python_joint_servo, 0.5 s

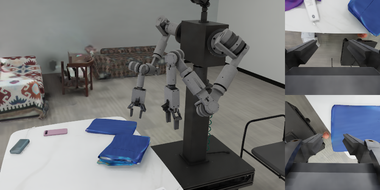R joints 135 -107 -102 -66 -4 105 -22, 390 -83 111, 12 -6 -99, 85 -50 13, 53. L joints 50 68 -83 -109 -50 140 -50, 385 485 297, -5 2 -100, 1 -100 -2, 74. Camera 982 1677 946, -32 -88 -34, -94 34 0
right.servo_j([2.358, -1.868, -1.776, -1.149, -0.069, 1.831, -0.390])
right.gripper.move(0.053)
left.servo_j([0.874, 1.179, -1.442, -1.908, -0.864, 2.440, -0.881])
left.gripper.move(0.074)

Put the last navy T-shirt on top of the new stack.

right.servo_j([2.339, -1.815, -1.859, -0.982, 0.017, 1.650, -0.351])
right.gripper.move(0.055)
left.servo_j([0.879, 1.182, -1.440, -1.911, -0.863, 2.440, -0.883])
